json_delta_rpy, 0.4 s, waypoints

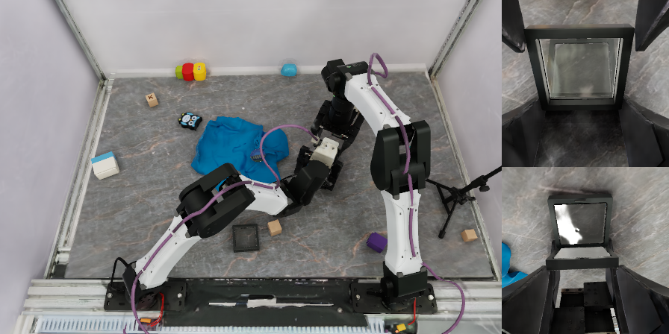R 405 -180 79, 3 -3 -100, -48 -87 2, 69. L 372 -163 18, 83 -45 -33, -47 -88 0, 69. Camera -167 9 953, 49 3 -87, 1 -100 -3

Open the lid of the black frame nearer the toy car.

{"right": {"position": {"x": -22.0, "y": 13.5, "z": -1.7}, "rotation": {"roll": 4.9, "pitch": 9.0, "yaw": 0.3}, "grip": 0.77}, "left": {"position": {"x": 1.1, "y": 2.3, "z": -1.7}, "rotation": {"roll": 0.5, "pitch": 0.2, "yaw": -0.1}, "grip": 0.76}}
